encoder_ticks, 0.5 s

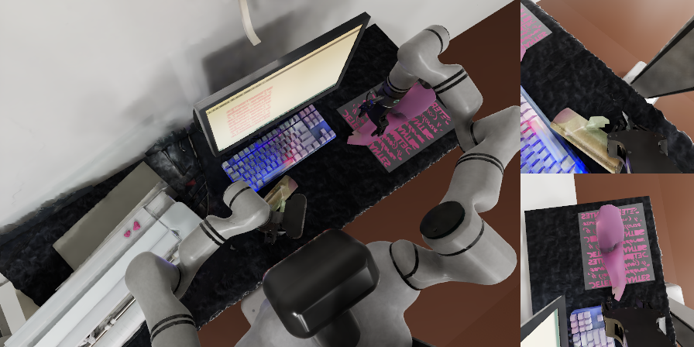R joints 24 66 -86 -77 -112 -106 280, 295 -440 113, 0 1 -100, -99 12 0, 63. L joints -70 -116 127 80 113 89 -126, 198 -52 31, -17 -17 -97, -71 71 0, 15. Camera 127 49 934, 25 -17 -95, -55 -83 0
2323,2796,1067,1169,774,842,5229,63,1252,730,3488,2955,3329,3056,619,15

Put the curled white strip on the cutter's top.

2323,2796,1067,1169,774,842,5229,64,1243,803,3401,3087,3239,3181,457,0
